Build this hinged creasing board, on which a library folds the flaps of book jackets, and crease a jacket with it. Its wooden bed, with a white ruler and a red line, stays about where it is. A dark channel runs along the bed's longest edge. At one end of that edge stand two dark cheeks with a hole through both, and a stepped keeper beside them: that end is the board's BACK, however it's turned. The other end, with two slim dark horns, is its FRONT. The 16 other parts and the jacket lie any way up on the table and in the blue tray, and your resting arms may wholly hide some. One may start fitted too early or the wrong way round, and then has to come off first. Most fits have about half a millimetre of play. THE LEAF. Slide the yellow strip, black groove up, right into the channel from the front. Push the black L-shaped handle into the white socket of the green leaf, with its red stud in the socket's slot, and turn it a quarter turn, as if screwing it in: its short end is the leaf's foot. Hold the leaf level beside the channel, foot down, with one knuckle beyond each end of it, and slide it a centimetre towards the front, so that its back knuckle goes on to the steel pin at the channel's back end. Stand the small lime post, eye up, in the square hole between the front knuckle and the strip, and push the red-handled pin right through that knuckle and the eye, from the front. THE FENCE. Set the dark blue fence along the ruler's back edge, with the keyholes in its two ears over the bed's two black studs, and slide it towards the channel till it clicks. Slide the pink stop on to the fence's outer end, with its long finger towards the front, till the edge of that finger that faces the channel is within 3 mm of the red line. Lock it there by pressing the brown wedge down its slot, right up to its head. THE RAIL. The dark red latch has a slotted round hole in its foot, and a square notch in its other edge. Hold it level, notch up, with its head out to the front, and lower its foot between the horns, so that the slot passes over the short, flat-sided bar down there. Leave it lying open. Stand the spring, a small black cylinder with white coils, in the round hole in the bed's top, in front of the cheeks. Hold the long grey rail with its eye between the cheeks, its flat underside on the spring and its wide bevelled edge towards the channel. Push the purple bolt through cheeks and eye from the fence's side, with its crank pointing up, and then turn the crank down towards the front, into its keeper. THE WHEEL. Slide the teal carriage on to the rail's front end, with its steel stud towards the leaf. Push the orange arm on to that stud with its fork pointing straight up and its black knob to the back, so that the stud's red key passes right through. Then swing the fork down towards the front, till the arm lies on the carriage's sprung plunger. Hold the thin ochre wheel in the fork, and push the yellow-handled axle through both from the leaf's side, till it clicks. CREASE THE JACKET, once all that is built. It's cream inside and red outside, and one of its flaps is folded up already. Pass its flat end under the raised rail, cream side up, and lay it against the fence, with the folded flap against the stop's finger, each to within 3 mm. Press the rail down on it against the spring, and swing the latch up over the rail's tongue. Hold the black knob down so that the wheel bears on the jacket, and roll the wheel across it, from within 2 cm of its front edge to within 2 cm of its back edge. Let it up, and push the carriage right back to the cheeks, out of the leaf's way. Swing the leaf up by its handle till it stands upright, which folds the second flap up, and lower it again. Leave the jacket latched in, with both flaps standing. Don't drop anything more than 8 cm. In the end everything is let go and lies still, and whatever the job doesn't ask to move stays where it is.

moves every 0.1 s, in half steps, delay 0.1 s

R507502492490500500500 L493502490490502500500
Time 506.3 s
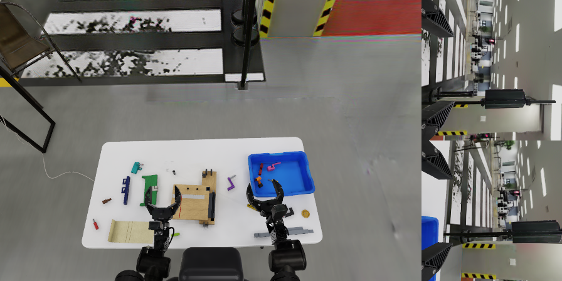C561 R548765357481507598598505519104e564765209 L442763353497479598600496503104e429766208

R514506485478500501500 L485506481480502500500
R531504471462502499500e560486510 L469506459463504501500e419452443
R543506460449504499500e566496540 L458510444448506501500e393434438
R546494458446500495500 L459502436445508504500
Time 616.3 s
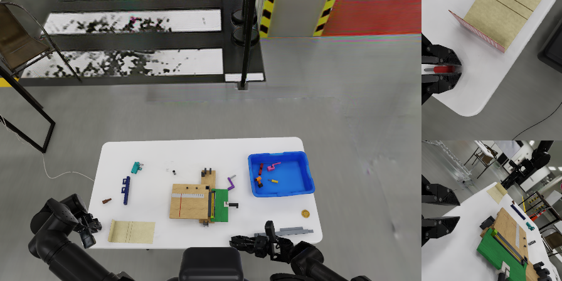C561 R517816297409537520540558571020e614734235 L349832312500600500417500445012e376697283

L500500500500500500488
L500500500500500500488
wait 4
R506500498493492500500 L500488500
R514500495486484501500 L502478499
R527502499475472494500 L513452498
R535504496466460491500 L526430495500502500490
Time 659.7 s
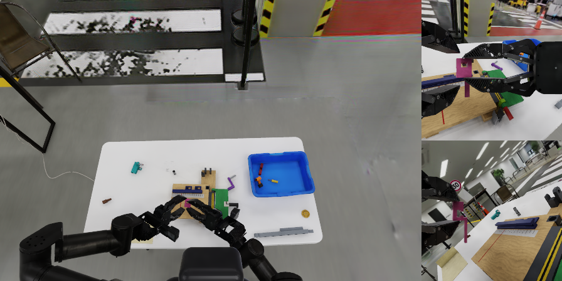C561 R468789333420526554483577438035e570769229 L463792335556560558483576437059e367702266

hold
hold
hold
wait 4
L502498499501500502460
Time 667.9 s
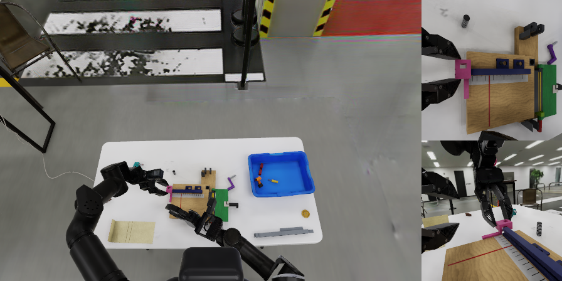C561 R442804333413526543520596482044e563770253 L435821360549587500498501400035e392712297

L514500502
L513500500
L510500500
L510500500
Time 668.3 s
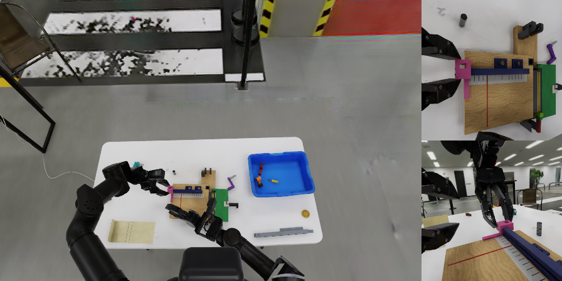C561 R442804333413526543520596482044e563770253 L436821360549587499498500400035e392712297

L510500500
L510500500
L510500500
L510500500
L510500500
L510500500
L510500500
L510500500
L510500500
L510500500
L510500500
L503500500
L497500500
L492500499
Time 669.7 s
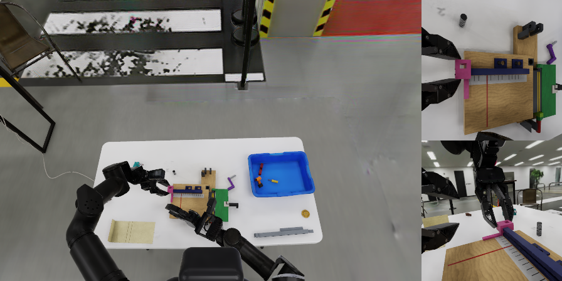C561 R442804333413526543520596482044e563770253 L436821360549587499498501400035e392712297

L492502499
L493502500
L496500501
hold
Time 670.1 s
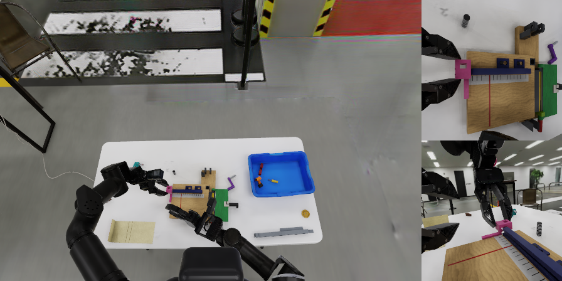C561 R442804333413526543520596482044e563770253 L435821360549587499498501400035e392712297

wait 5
L504500499
L507500500
L510500500
L513500500
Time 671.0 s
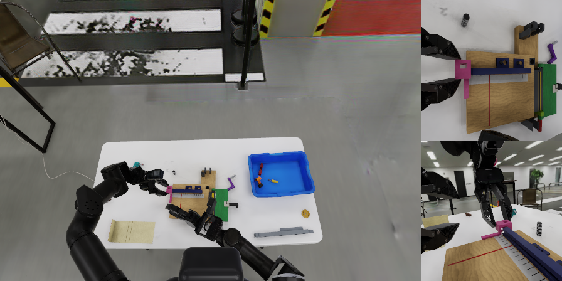C561 R442804333413526543520596482044e563770253 L435821359550587499498500400035e392712297

L516498501
L514500502
L510500500
L506500501
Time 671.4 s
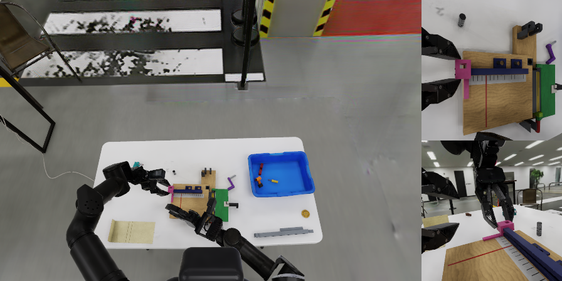C561 R442804333413526543520596482044e563770253 L437821360549587499498501400035e392712297

hold
hold
L507500500
L513500500
L512500499
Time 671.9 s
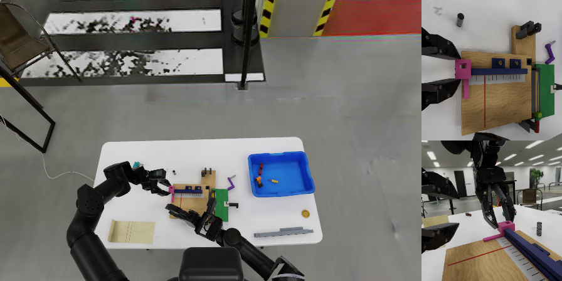C561 R442804333413526543520596482044e563770253 L438821360549587499498501400035e392712298

L513500500
L514500499
L517500500
L513500500
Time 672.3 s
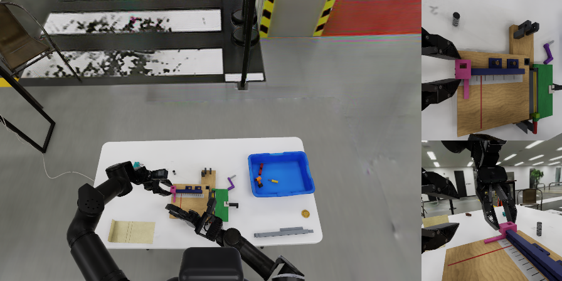C561 R442804333413526543520596482044e563770253 L440821360549587500498501400035e393712298

L507500500
hold
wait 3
L507500500
L513500500
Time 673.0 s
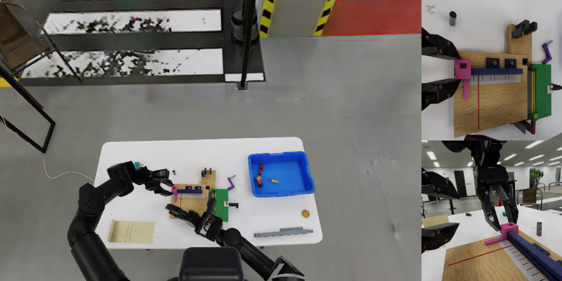C561 R442804333413526543520596482044e563770253 L442821360549587499498501400035e393712298

L517500500
L517500500
L517500500
L513500500
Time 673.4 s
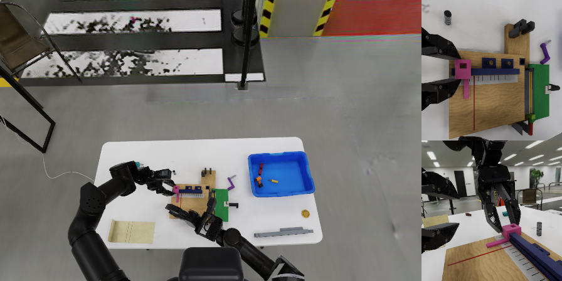C561 R442804333413526543520596482044e563770253 L444821359549587499498501400035e394711299

L513500500
L513500500
L510500500
L506500501
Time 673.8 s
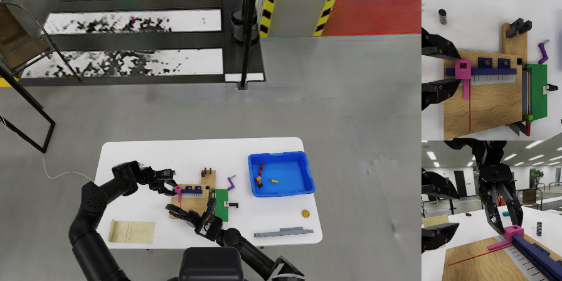C561 R442804333413526543520596482044e563770253 L447821359549587499498501400035e394711299

hold
hold
L500500500500500500514
L500500500500500500509
L500500500500500500508
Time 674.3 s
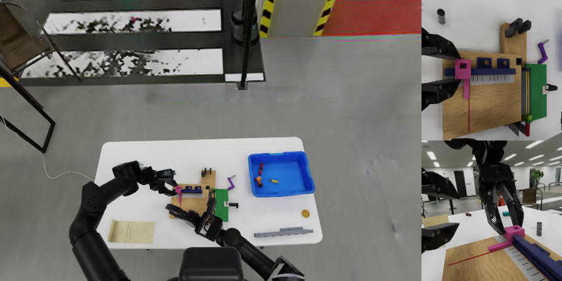C561 R442804333413526543520596482044e563770253 L447821359549587499498501400038e395711299

hold
hold
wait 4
L496492501
L490486500
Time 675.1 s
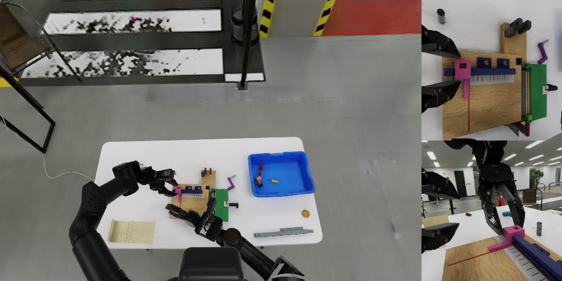C561 R442804333413526543520596482044e563770253 L447821359549587499498501400043e394711299

L483472500
L478466501
L477462503
L476462501
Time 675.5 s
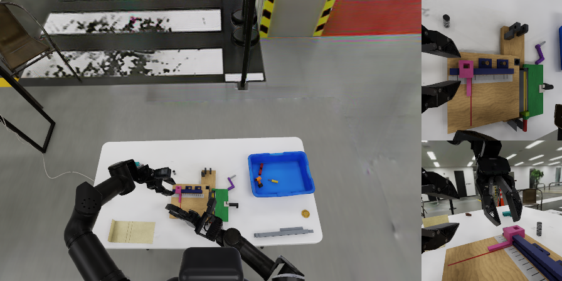C561 R442804333413526543520596482044e563770253 L444815359550587499498500400043e391708298

L478466501
L481472502
L489486498
L494496499
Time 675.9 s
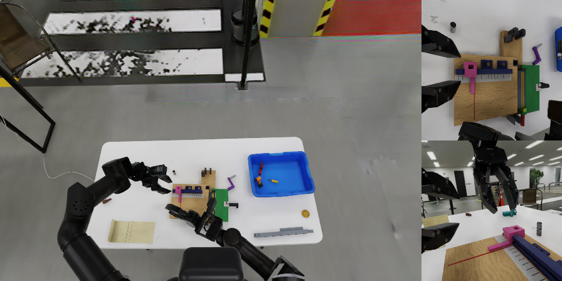C561 R442804333413526543520596482044e563770253 L441809360550587500498501400043e389704296

hold
L496500498
L496500498
L496500501
L497500500
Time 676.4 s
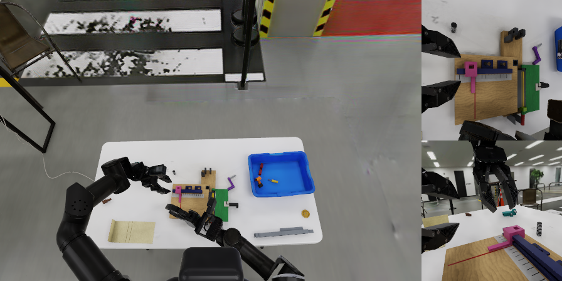C561 R442804333413526543520596482044e563770253 L440809359550587499498501400043e388704296

hold
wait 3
L479502499499496508500
L458504497498494517500
L420504493495488529500
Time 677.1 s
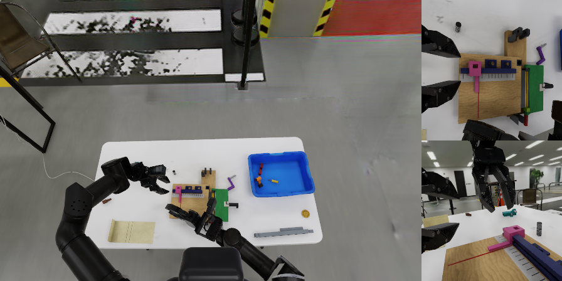C561 R442804333413526543520596482044e563770253 L437810359546589499499500400043e388702295

L390504491491482542500
L376504489489480546500
L378504487489482546500
L375506487491482547500
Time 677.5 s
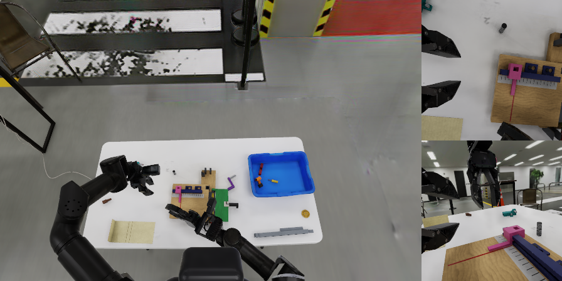C561 R442804333413526543520596482044e563770253 L414811357518598498513495401043e387697295

L375506487491482547500
L375506487488480547500
L372506487489480548500e544506535
L371510485489480548500e549520535
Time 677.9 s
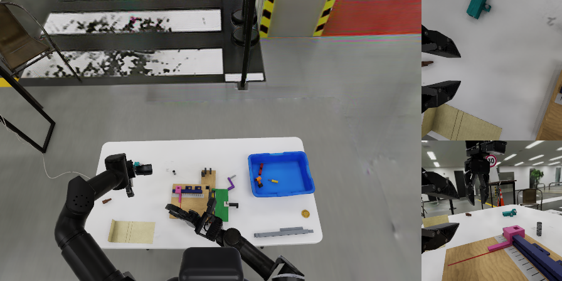C561 R442804333413526543520596482044e563770253 L388812355485598490529495404043e392696299

L370510484489480548500
L390518483492484539500
L412524484492488529500
L446524485495492516500
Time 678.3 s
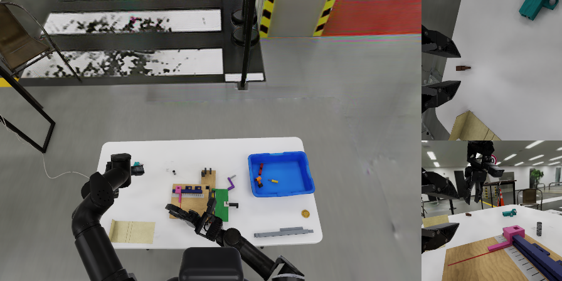C561 R442804333413526543520596482044e563770253 L365814352458589481541500409043e400702304

L477522493498498507500
L496512495
L502506499
hold
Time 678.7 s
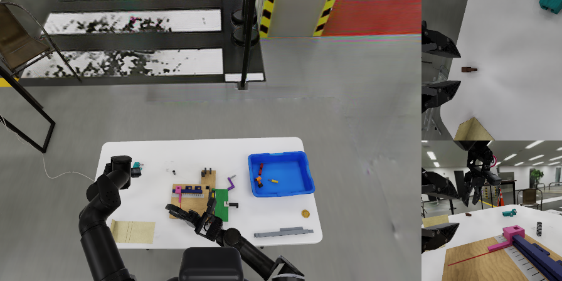C561 R442804333413526543520596482044e563770253 L359817351454586479543501410043e403708305

hold
L504504499
L504502499
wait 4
L489522496
L481538492502498499500
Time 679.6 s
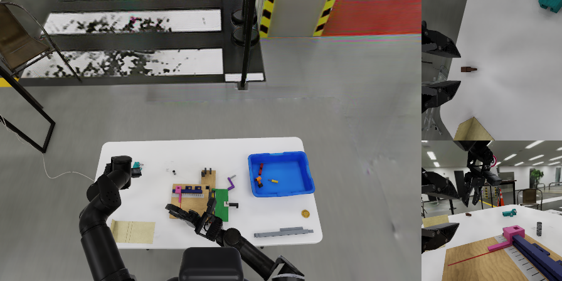C561 R442804333413526543520596482044e563770253 L359818351454586479543500410043e403709305

L476544485
L483536488
L490520493
L495516496
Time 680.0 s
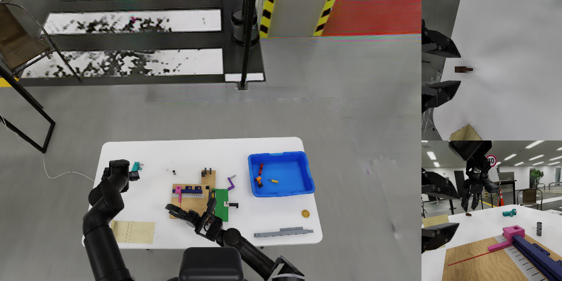C561 R442804333413526543520596482044e563770253 L356825349455587479544501410043e403715304

L493516498
L492518493
L492516496
L493514498
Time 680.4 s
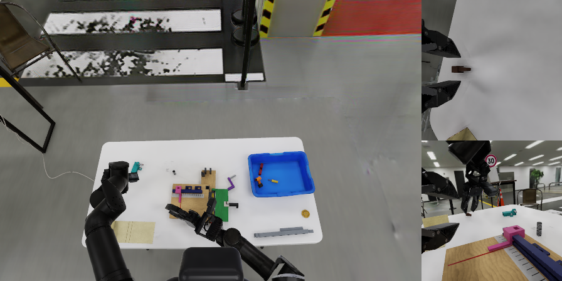C561 R442804333413526543520596482044e563770253 L354827348455587479544501410043e404718303

L494514495
L494514495
L498510497
L500506497
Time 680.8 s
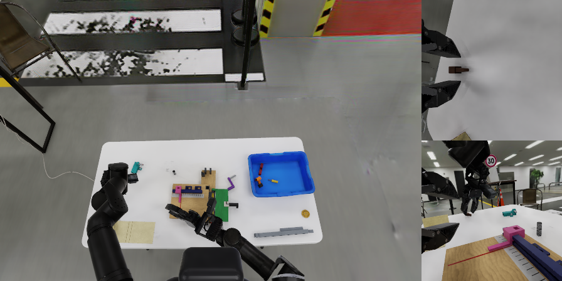C561 R442804333413526543520596482044e563770253 L353830348455587479544501410043e405721303

hold
hold
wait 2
L500500500500500500460
L500500500500500500460
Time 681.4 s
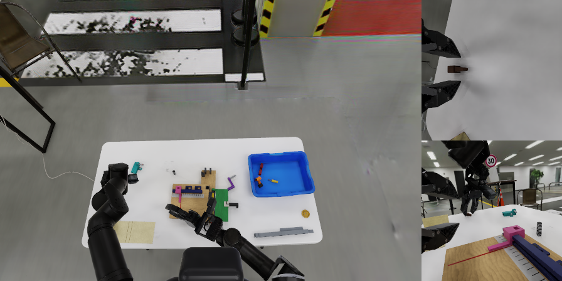C561 R442804333413526543520596482044e563770253 L353830347455587479544501410039e405722303

L500500500500500500466
L500500500500500500485
L500500500500500500487
L500500500500500500487
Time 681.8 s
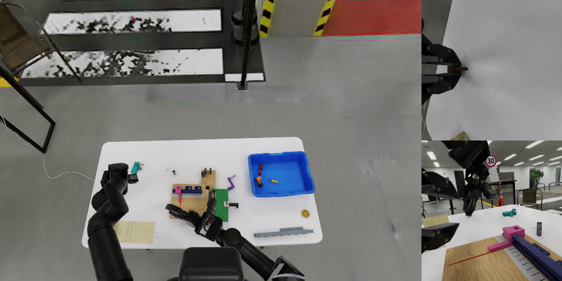C561 R442804333413526543520596482044e563770253 L353830347455587479544501410013e405721303

L500500500500500500487
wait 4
R512502509507500492481 L500488500
R522502516512502483481 L500476500
R544500532524504469485 L481450512502502503490
R559498541531504459495 L466432521505506506490
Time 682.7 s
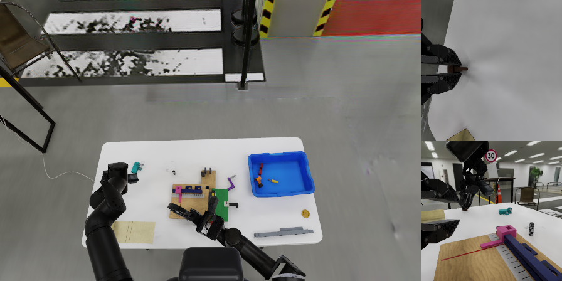C561 R446805335417532545529595488029e565770253 L353828347455587479543500410013e403718303

R575496553535504453500 L433420541511514514490
R580494555534506452500 L413420554515520519490
R588492559534508452500 L403416554516522521490
R588490559534506452500 L403414554516522521490
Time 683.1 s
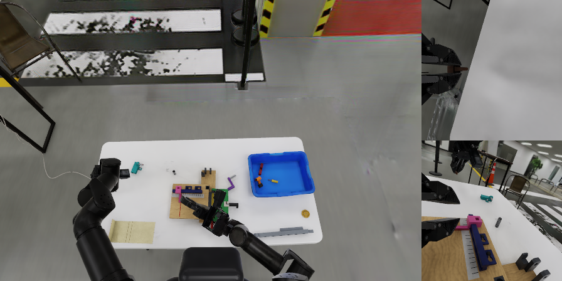C561 R462805346433546558560579507026e573766257 L340813356445583491532512406013e397708302

R594486561534508452500 L406408551516524521490
R599482561534508452500 L407406550514524522490
R600476559532508453500 L409402546513526520490
R603472560533510450500 L411400545514528522490
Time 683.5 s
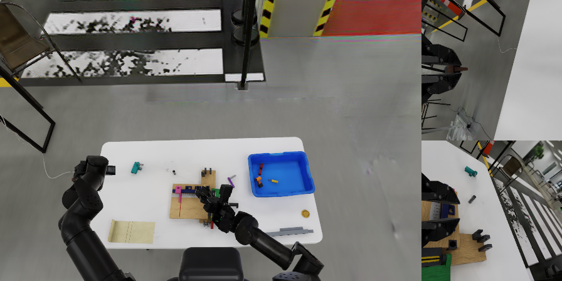C561 R483803359454550574585550519026e581762261 L321795367433574511512525404013e391699298

R605464559534512452500e527480509 L413394538515530524490
R602460555532510453500e528482507 L421392535513534523490
R605450553532512453500 L429392529513540523490
R606440550534512452500 L434390525514546525490
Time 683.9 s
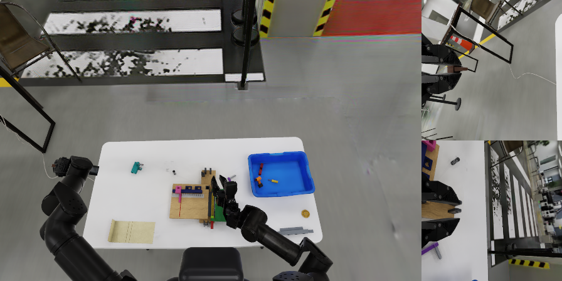C561 R504796371478543588597513519026e587757263 L305774376428560536483534408013e383691291

R597434545534512452500 L462416513510550520490
R593432540534512452500 L488436507509552518490
R584422532535512453500 L526468501507556512490
R582418526535512453500 L549490495506556508490
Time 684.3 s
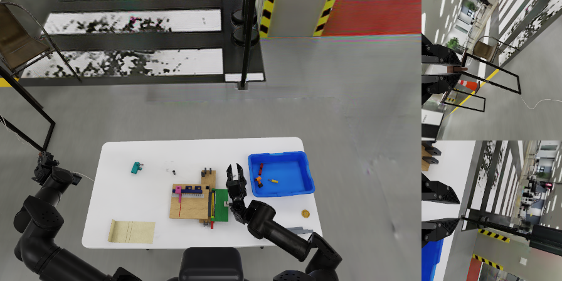C561 R525781380499523597596474507026e593752266 L300759381440545566444536425013e375683278

R572414518535510453500 L581514491504556502490
R566410515534510452500e523478500 L604528491503558500490
R555406506535510453500e519482498 L621536491503554498490
R550402500536510455500 L623538490503548498490e485512471
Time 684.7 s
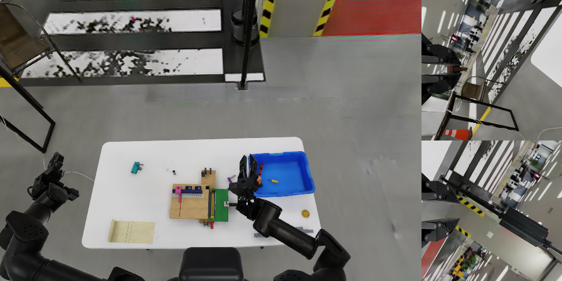C561 R540763384510496599582443489026e598746268 L319762381473542587418536457013e370681269

R538406494535510453500 L628534490505544496490e487516477
R529404488535508453500 L627530492506542495490
R513406480535506453500 L631528491505542496490
R509408476537506452500 L632530488505542496490
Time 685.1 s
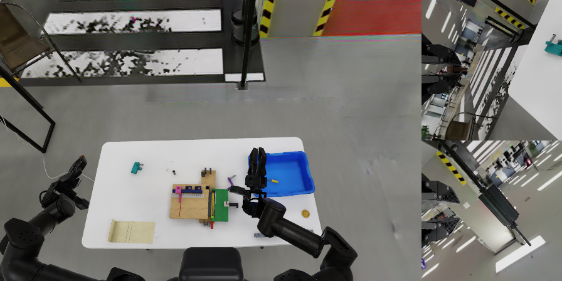C561 R547743382510466594558425467026e602741268 L346768380504539592409539487013e368683265

R494418469537504452500 L634524488505540496490
R489424466537504452500e513482500 L633520487505538496490
R477434460535504453500e510486500 L635514486506540495490
R472444456535504453500 L635512483508540497490e501520512
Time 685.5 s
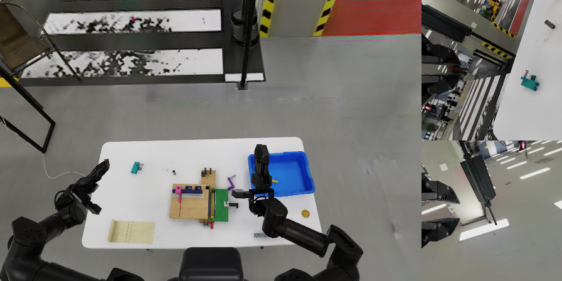C561 R546725375497440580529423443026e606736269 L373772377531535588410542515013e369686267

R459458453534500452500 L634510478506540498490
R457468453533500450500 L633506477508540497490
R453486451533498450500 L632502475509540498490
R447498450531498451500 L634502471510540500490
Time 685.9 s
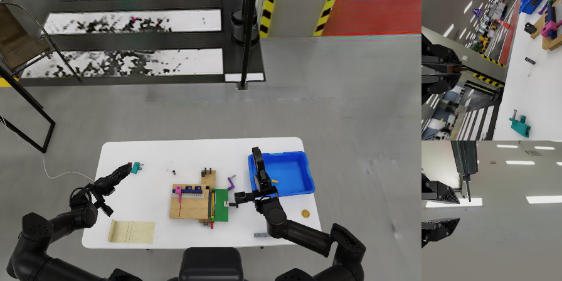C561 R537715365473426562503435424026e608732270 L400774373556530577420541543013e370689271

R445518451530498450500 L633498467510540500490
R443528448530494450500 L633496464508540501490
R444550450529494448500 L631494461510542503490
R445562451529494448500 L631490458512544503490e523506537
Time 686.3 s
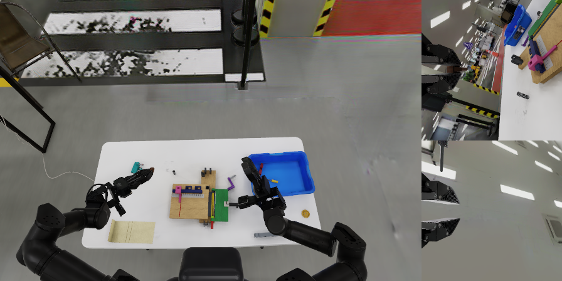C561 R525718353445429544486456411026e609729271 L427773366576526560435537567013e374690279

R449584453527494447500e500504497 L628490453514544505490e526504538
R453596455526492445500e499506496 L628486453516544505490
R463616461521492449500 L625484450519546508490
R469624463520492450500 L623484444518548511490
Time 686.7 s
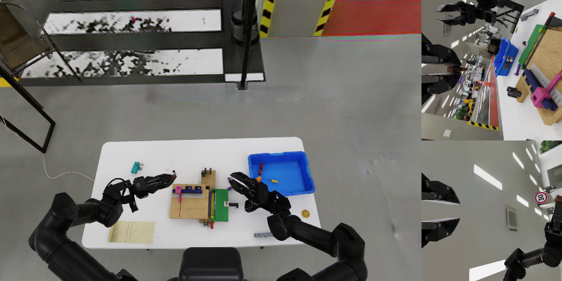C561 R515735343418449526480483404026e609729271 L454771356590524535459526587013e381690288

R475630467518492451500 L619484442520550513490
R484628472517492452500 L618480443524550515490
R481600482511494464500 L606478447527548519490
R474570489506496475500 L600478449529548521490
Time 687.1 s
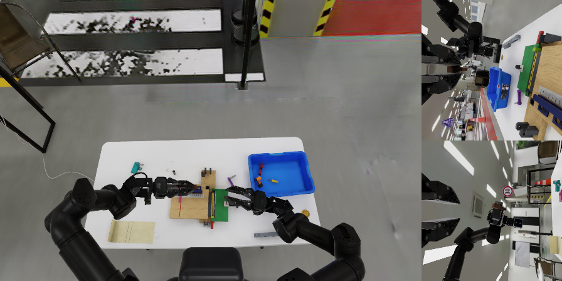C561 R510760336404476516483502401026e608730272 L478769344595532506491510599013e392685297

R472530496504496489500 L571480464522538516490e549462521
R477506503 L547486477516526511490e531474511
R485498504 L521492491509510506490
R493498500 L509494498
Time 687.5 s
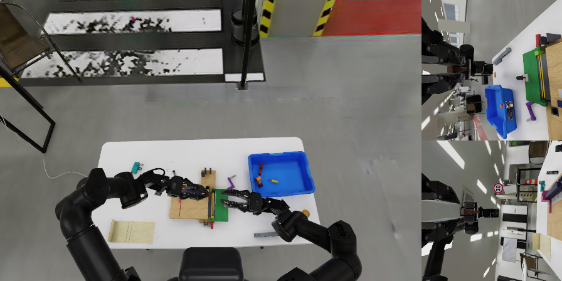C561 R505766335402483514485505401026e606731274 L491766337590541489513497599013e401678302

L498498501
hold
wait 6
R486498501494504502500
R473496501488508504500
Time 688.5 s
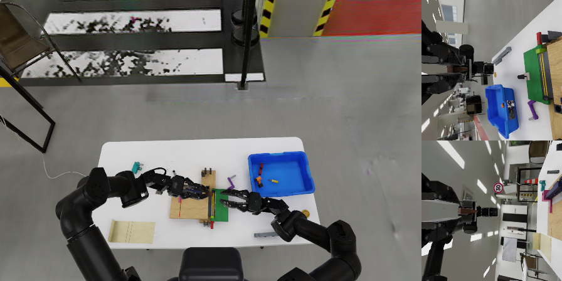C561 R504766335403483515484504401026e606731274 L491766337590542489514496599013e402677302

R475496497490506503500
R480498497
R484498499
R486498501
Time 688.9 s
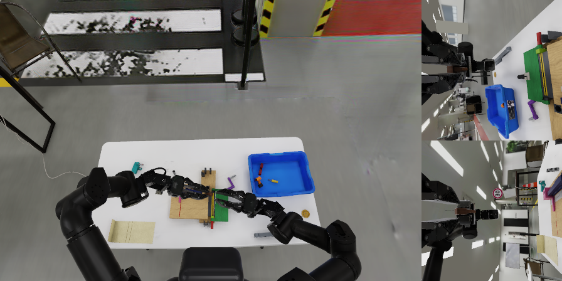C561 R500765336403483519481499402026e605731275 L491766337590542489514496599013e402677302

R486498501
R485498504
R485496504
R487496502
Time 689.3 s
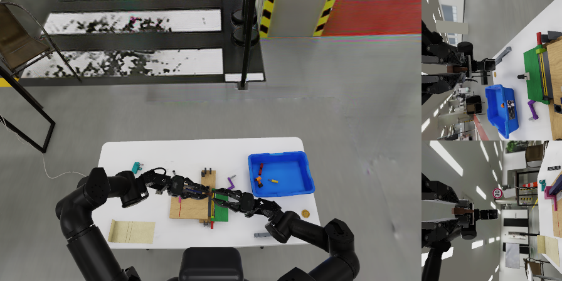C561 R497765336403483519481499402026e605732276 L491766337590542489514496599013e402677302

R493496500
hold
hold
hold
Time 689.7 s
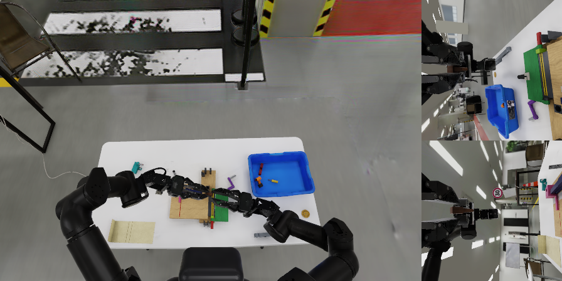C561 R495764336403483519481499402026e604732276 L491766337590542489514496599013e402677302

hold
R501500502500500500474
R501500502500500500474
R501500502500500500482
R500500500500500500487
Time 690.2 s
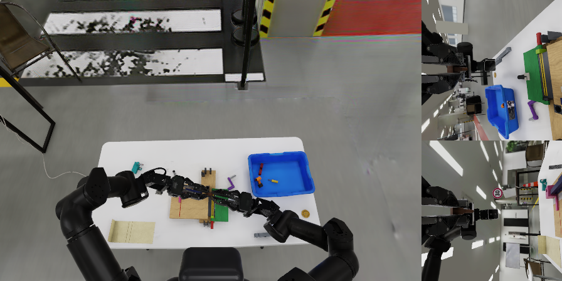C561 R495764336403483519481499402013e604732276 L491766337590542489514496599013e402677302

R500500500500500500487
R500500500500500500487
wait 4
L500500500500500500514
L500500500500500500510
L500500500500500500508
hold
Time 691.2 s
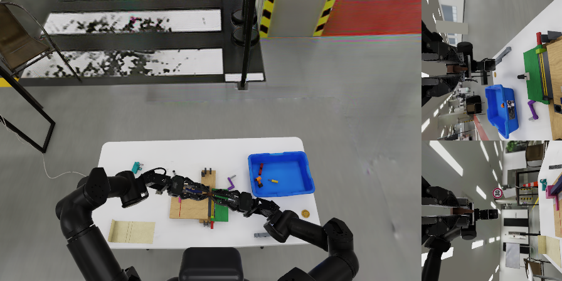C561 R495764336403483519481499402013e604732276 L491766337590542489514496599021e402677302

hold
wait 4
L492496499
L483492500
L472488503
